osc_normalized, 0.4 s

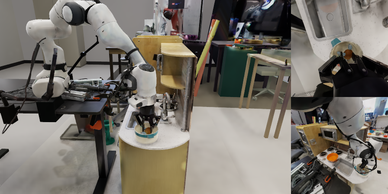R 594 -273 47, 0 15 -99, 98 -18 -2, 38. Camera 664 -1162 564, -8 93 -35, 100 9 0

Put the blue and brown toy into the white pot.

[0.000, 0.000, 0.000, 0.000, 0.000, 0.000, 1.00]
